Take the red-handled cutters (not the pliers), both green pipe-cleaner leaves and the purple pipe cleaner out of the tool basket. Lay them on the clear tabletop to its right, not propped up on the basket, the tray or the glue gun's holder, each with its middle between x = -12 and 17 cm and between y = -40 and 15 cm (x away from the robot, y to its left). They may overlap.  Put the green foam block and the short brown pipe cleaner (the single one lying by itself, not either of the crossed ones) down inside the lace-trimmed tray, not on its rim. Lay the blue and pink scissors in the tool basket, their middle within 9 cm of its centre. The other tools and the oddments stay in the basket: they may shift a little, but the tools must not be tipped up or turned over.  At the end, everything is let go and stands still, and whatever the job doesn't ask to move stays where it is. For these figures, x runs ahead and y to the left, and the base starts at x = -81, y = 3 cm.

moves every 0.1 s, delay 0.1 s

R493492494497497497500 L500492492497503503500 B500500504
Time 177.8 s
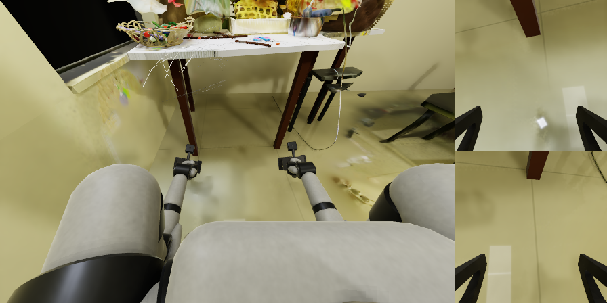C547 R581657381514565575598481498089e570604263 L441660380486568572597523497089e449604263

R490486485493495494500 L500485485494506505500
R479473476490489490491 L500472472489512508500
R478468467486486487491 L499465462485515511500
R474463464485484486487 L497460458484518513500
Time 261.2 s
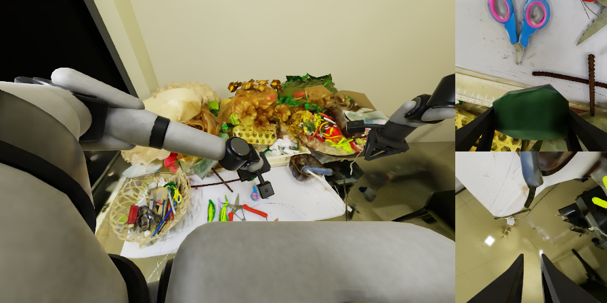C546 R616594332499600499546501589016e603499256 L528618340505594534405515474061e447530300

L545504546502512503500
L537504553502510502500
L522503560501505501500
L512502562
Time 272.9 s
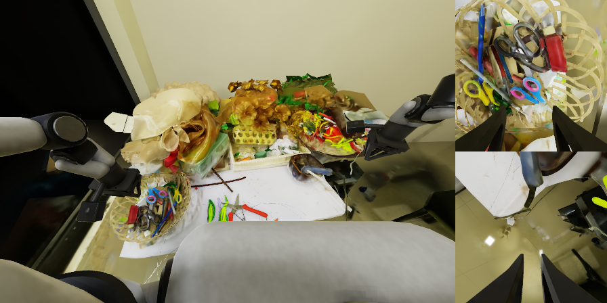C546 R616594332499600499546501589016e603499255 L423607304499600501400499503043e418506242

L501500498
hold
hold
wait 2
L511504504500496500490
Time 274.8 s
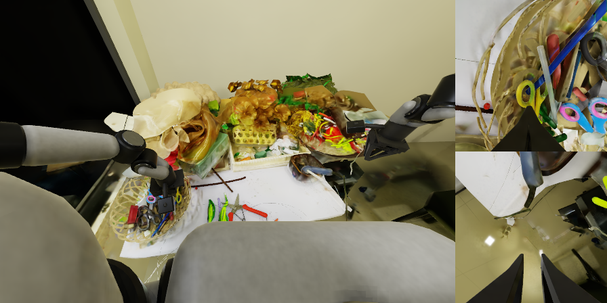C546 R616594332499600499546501589016e603499256 L450625313500600498404500473000e419513262

L500499504
L500499503
hold
hold
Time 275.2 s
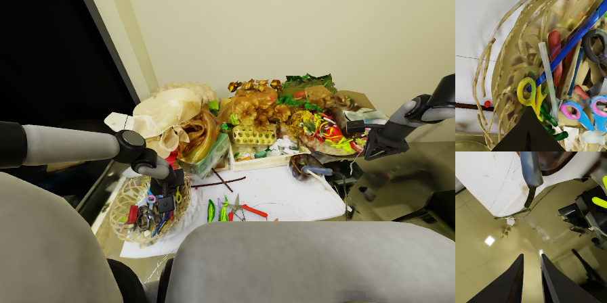C546 R616594332499600499546501589016e603499256 L450625314500600499404500473000e419513262

hold
hold
L500503500
L499506500
L500508500
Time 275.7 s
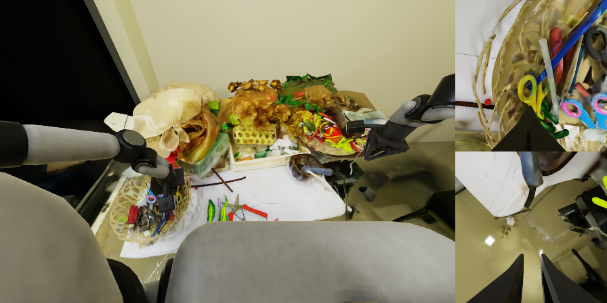C546 R616594332499600499546501589016e603499256 L450626315500600500404500473000e419514263

L500509498
L501508498
L500508498
L500507498
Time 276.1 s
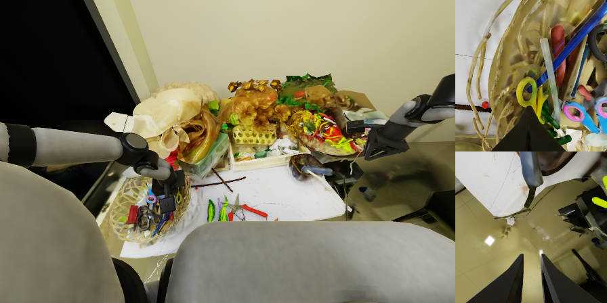C546 R616594332499600499546501589016e603499256 L450628315500600500404500473000e419515265

L500508498
L501508498
L501509497
L501509497
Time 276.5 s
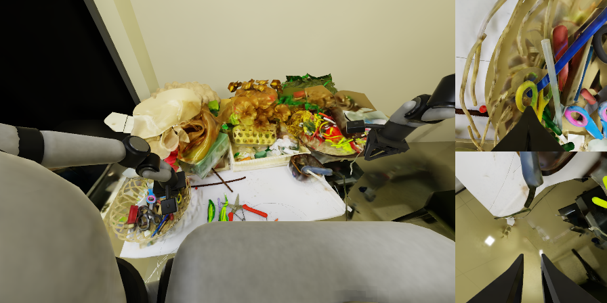C546 R616594332499600499546501589016e603499256 L450631315500600500404500473000e419517266

L500509498
L501507498
L503505498
L504503498
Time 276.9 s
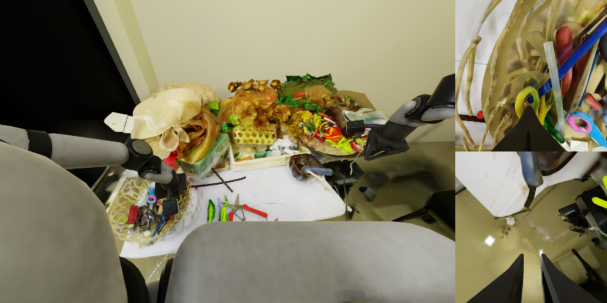C546 R616594332499600499546501589016e603499256 L451633315500600500404500473000e419518267

L504503499
L504503499
L505502499
L504502499
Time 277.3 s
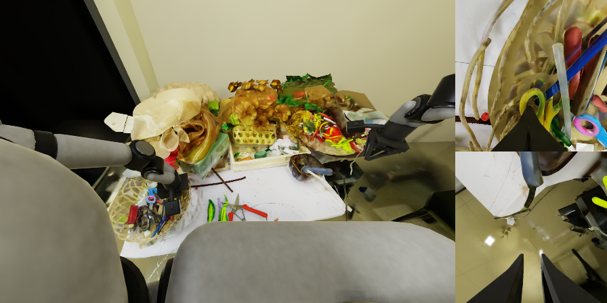C546 R616594332499600499546501589016e603499256 L452634316501600500404501473000e419519269

L504502499
L504502498
L503501498
L502501497
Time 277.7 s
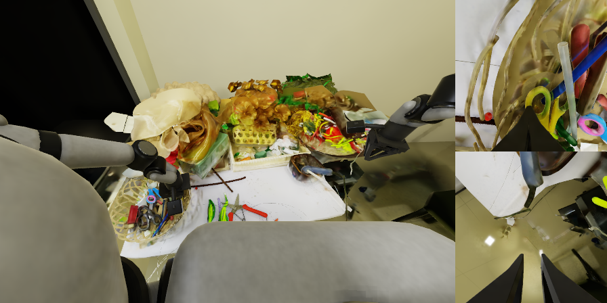C546 R616594332499600499546501589016e603499256 L453634317500600501404500474000e420519269

L501501497
L501501497
L501500497
L501500497
L500500498
hold
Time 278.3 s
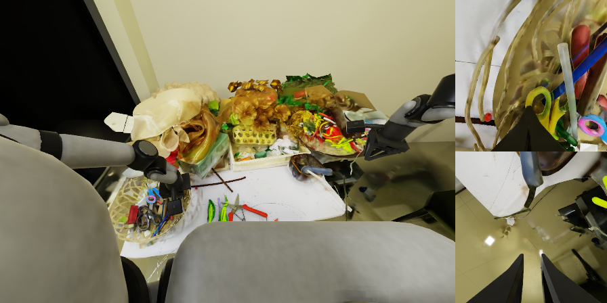C546 R616594332499600499546501589016e603499256 L453635316500600500404500473000e420519269

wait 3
L499498499
L498496499
L496496500
L495497498
L494498498
L494498498
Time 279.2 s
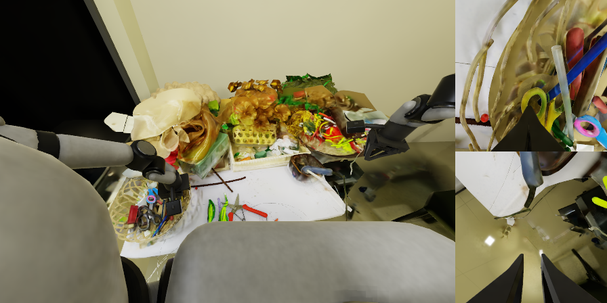C546 R616594332499600499546501589016e603499256 L451634315499600499404499472000e419519269

L496498499
L499498500
hold
hold
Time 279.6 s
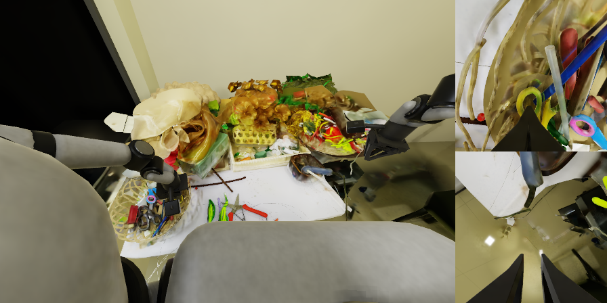C546 R616594332499600499546501589016e603499256 L451634315499600499404499472000e419519268

hold
hold
hold
hold
hold
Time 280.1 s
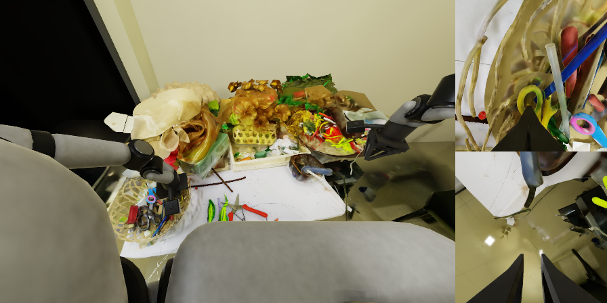C546 R616594332499600499546501589016e603499256 L451633316500600500404500472000e419518267

L499488499500500500514
L499476499500500500505
L492461488500500501518
L486452476500499501515
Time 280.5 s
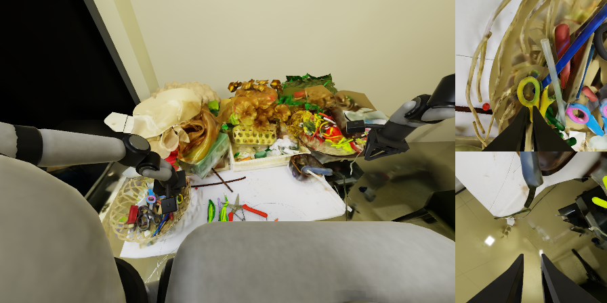C546 R616594332499600499546501589016e603499255 L450622312500600500403500474014e419512258

L481455470500498501531
L479460472500498501522
L485472478500499500520
L490479485500498500510
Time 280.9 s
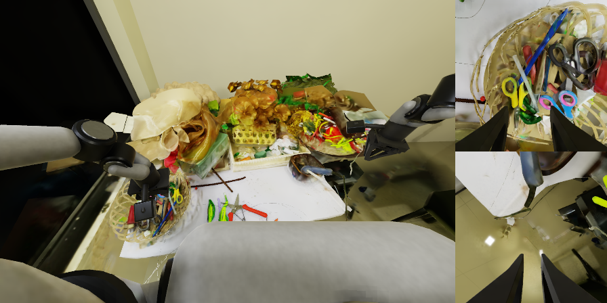C546 R616594332499600499546501589016e603499255 L443609303499600500404500473044e419506244

L496490491500499500505
L500497496
hold
L501501498
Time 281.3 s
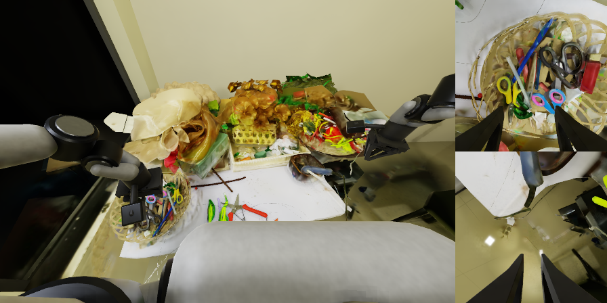C546 R616594332499600499546501589016e603499255 L442606301499600500404500472048e419505238

L501501499
L502501499
hold
hold
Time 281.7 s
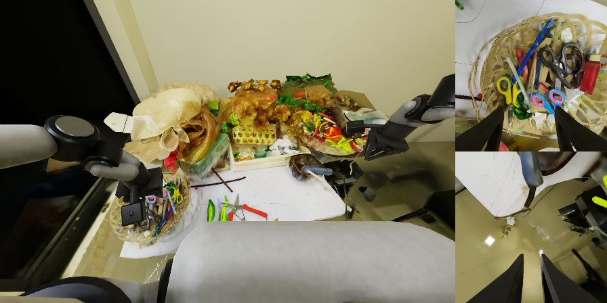C546 R616594332499600499546501589016e603499255 L442606301499600500404499472048e419505238

hold
hold
hold
hold
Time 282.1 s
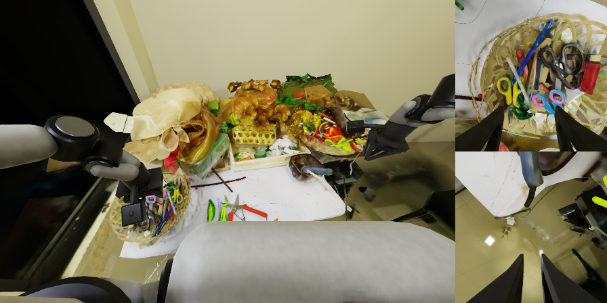C546 R616594332499600499546501589016e603499255 L442606301500600500404500472048e419505238

hold
hold
hold
hold
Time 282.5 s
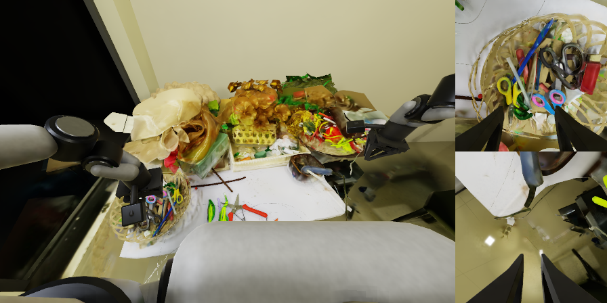C546 R616594332499600499546501589016e603499255 L442606301500600500404500472048e419505238

done
